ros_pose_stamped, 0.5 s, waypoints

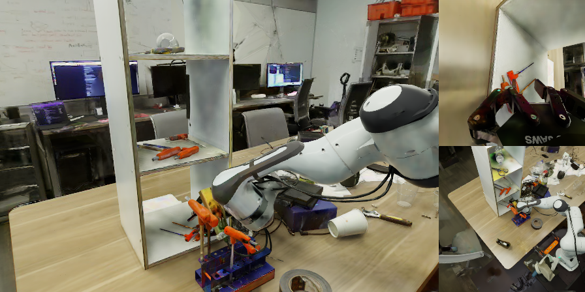R 800 21 67, 63 42 -65, 71 2 70, 38. Camera 80 428 596, 78 -56 -29, -58 -81 -1
pose: {position: {x: 0.8003, y: 0.0205, z: 0.0674}, orientation: {x: 0.576, y: 0.702, z: 0.400, w: 0.122}}
gripper: {position: 0.0379}

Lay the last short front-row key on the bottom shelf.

pose: {position: {x: 0.7551, y: -0.0039, z: 0.1423}, orientation: {x: 0.582, y: 0.715, z: 0.369, w: 0.119}}
